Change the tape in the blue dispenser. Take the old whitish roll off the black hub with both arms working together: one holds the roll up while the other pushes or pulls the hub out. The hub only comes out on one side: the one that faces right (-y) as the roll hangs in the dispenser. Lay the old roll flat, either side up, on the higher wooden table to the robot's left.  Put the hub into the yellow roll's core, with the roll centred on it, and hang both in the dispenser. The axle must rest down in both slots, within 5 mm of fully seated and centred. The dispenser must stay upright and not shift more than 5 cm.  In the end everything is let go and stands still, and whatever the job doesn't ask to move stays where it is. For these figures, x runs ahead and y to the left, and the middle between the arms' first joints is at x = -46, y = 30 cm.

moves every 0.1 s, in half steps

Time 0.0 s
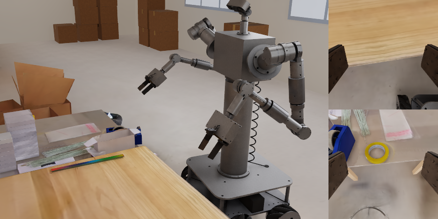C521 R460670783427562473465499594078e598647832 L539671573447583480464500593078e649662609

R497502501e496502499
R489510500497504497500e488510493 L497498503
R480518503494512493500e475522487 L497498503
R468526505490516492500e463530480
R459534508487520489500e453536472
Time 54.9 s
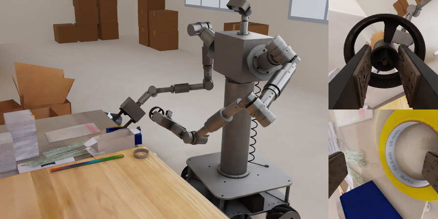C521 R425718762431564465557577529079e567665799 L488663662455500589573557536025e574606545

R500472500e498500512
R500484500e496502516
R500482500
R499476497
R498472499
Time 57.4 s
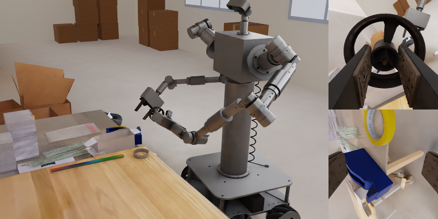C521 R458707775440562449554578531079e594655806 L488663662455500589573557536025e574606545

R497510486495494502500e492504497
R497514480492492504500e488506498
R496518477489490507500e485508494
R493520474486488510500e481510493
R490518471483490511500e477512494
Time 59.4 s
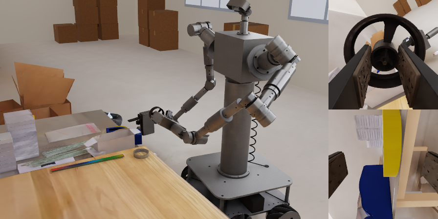C521 R440727771415501447502600500079e569664797 L488663662455500589573557536025e574606545

R494516511499510502500e489502494
R498508506e495500496
Re498500499
hold
hold
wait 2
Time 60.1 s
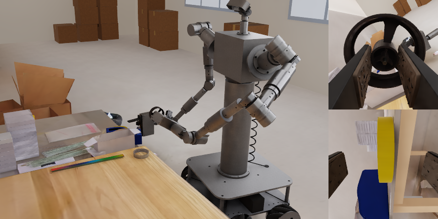C521 R439729773414501450501600500079e568664796 L488663662455500589573557536025e574606545

R496500494502500501491
R493500491502500501491
R492500493500500500482
R492502493500500500482
R492500493500500500482
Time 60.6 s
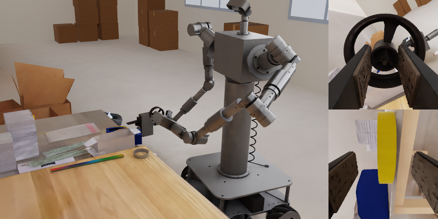C521 R438728770414500450500600500052e567664795 L488663662455500589573557536025e574606545

R493500495500500500487
R497500497500500500495
R495500496
R495500496
R496500494
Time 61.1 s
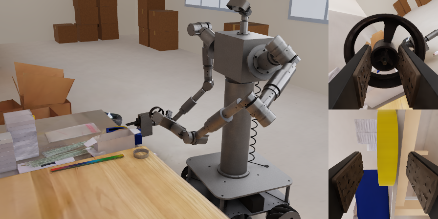C521 R437728769414500449500600500044e566664795 L488663662455500589573557536025e574606545

R495502496e498502510
R495500496e498502512
R495500496
R495500496
R495500496
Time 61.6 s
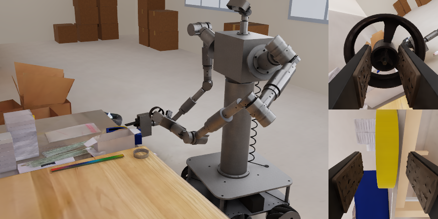C521 R435728768414500450501600500044e565665796 L488663662455500589573557536025e574606545

R495500496
R495500496
hold
hold
hold
hold
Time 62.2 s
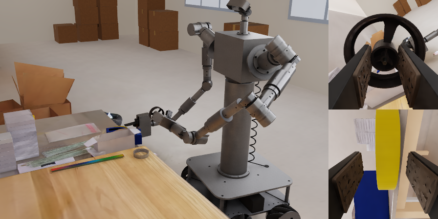C521 R435728767414500449501600500044e564665796 L488663662455500589573557536025e574606545

R500500500500500500490
R500500500500500500490
R500500500500500500480
R500500500500500500480
R500502500500500500483
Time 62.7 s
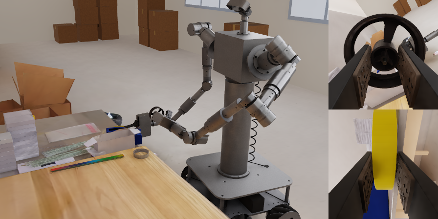C521 R435729767414501449501600500020e564665796 L488663662455500589573557536025e574606545

R500500500500500500485
R500500500500500500490
R500500500500500500491
R500500500500500500491
hold
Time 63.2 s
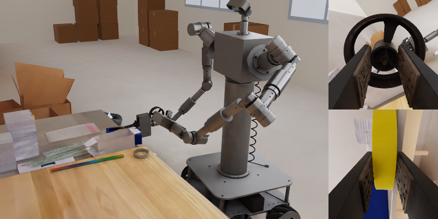C521 R435729767414501450501600500020e565665796 L488663662455500589573557536025e574606545

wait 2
R502488501
R504476501
R506472502
R506480502
R504480501
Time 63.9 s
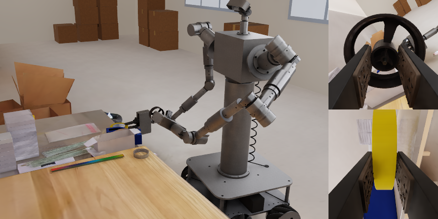C521 R435723768413501450500600500020e569664796 L488663662455500589573557536025e574606545

R506474502
R506472502
R503480503
R502492501e510500514
Re504500512
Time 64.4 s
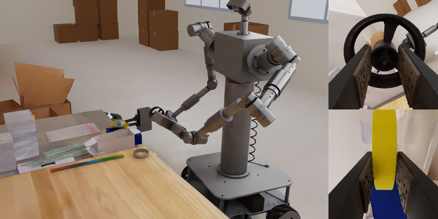C521 R436719768414501450501600500020e573663797 L488663662455500589573557536025e574606545

hold
hold
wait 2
R495484490499496504490e495502502
R482442461500482513490e483506511
R476388421502464522490e467510526
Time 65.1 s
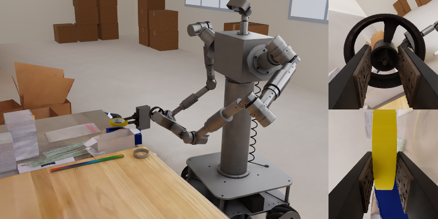C521 R434711762419496442495600500020e570664799 L488663662455500589573557536025e574606545

R481344380503446531490e449512539
R509328354511430534490e433512548
R547334345520420533490e420510554
R588362349532414529490e412504559
R617406373547414524490e405498561
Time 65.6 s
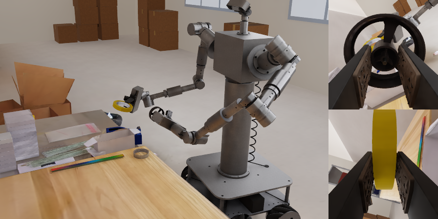C521 R446671724478496403469595503020e552665812 L488663662455500589573557536025e574606545

R629454411560422522490e401490559
R621498455571436520490e404484558
R599530498577450518490e407476555
R569544532577466518490e413472551
R540544553570480519490e424470544
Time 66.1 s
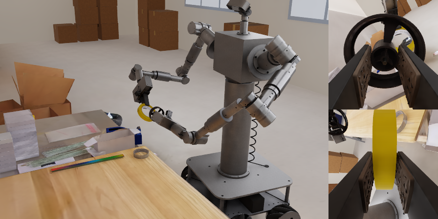C521 R472674719520557421447575540020e529661826 L488663662455500589573557536025e574606545

R516536559557490519490e440472535
R502526552544496514490e455478524
R496512533526498510490e472486513
R498504512509500505490e489494507
hold
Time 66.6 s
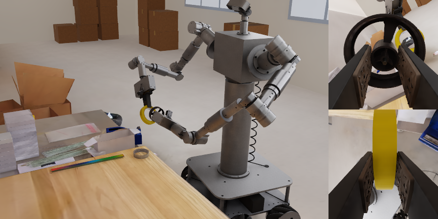C521 R473678728516578440439556556020e520657831 L488663662455500589573557536025e574606545

hold
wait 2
R503502497504500500490e495500496
R509510486512502502490e486500486
R516518474521504508490e478500473
R517522466529506515490e470500461
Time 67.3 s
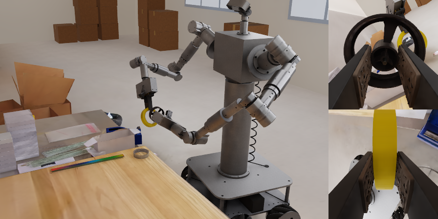C521 R475681725512585449440547565020e516656827 L488663662455500589573557536025e574606545

R513516458532510523490e460498451
R508504456531516531490e456494445
R499490457526520539490e455492443
R491474456518522543490e455488443
R486460457509524544490e457486444
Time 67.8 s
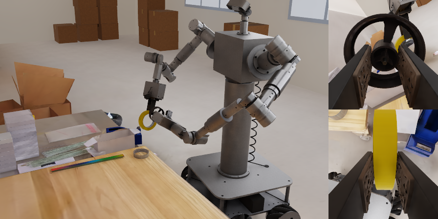C521 R476680714476593472446511583020e506655813 L488663662455500589573557536025e574606545

R485448460500522545490e462484447
R487446465496518539490e467484456
R491454471495514530490e475488463
R496470482496508518490e487492478
R498488493497502508490e494496493
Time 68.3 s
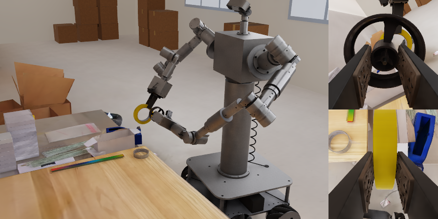C521 R474670707450583474456501590020e499652804 L488663662455500589573557536025e573607546

hold
hold
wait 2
L487510517498498499490e490512511
L456534561494494500490e467540543
L433558612492494499490e442568581
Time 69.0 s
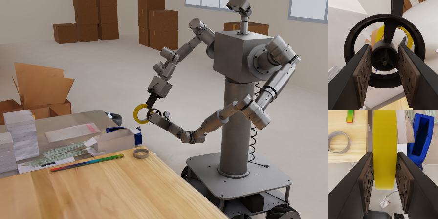C521 R474670707449582475456500590020e499652804 L482669671453504588573558536025e570611551

L434566644493494495490e435578606
L449558643494494493490e445568608
L475536602496498494490e468542576
L494512545e486516531
L497502509
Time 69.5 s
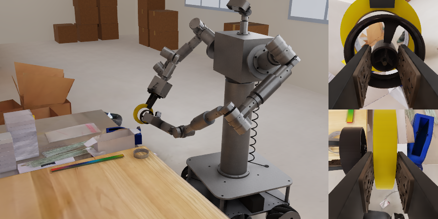C521 R474670707449582475456500590020e499652804 L473679695451509587574557536025e560624569

hold
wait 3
L499500502
L499498504
L498498506
L498500506
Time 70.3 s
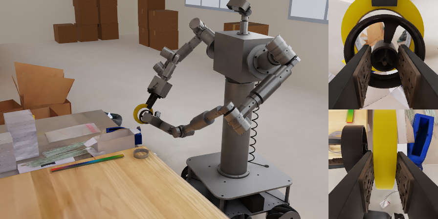C521 R474670707449582475456500590020e499652804 L473679695451509586574557536025e560624570

L498498506
L497498503
L497498503
L499500504
L498500506
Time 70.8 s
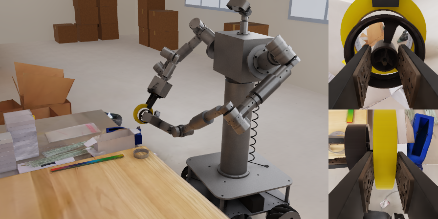C521 R474670707449582475456500590020e499652804 L472679696451509586574557536025e559624570

L498498506
L498498506
L499498504
L499500504
hold
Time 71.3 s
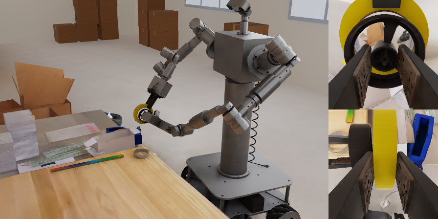C521 R474670707449582475456500590020e499652804 L472679697451509586574557536025e559624571

hold
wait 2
L499498504
L499498504
L498500506
L498500506
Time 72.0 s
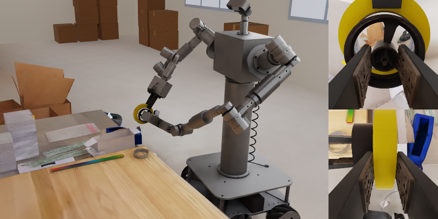C521 R474670707449582475456500590020e499652804 L471678698451509586574557536025e558624572

L498498506
L499500504
L499500504
L497500503
L500496504
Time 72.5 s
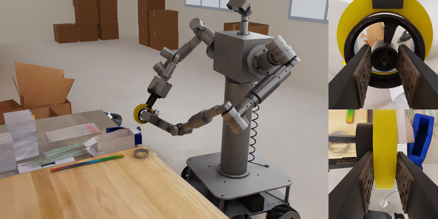C521 R474670707449582475456500590020e499652804 L470678699450509586574557536025e558624573

L502492505
L501496503
hold
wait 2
L502498501
L506496502
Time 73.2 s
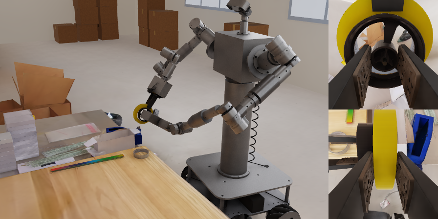C521 R474670707449582475456500590020e499652804 L471678699450510586574557536025e558624572

L504496501
hold
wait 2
L499498502
L501496503
hold
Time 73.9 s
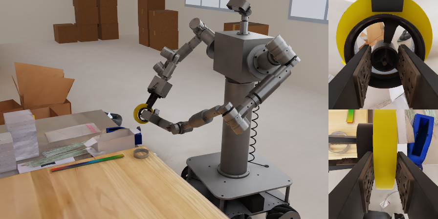C521 R474670707449582474456501590020e499652804 L471678699450510586574557536025e558624572

hold
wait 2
L499498504504502501490
L498498506506504502490
L497498508507506505490
L497500509507506505490
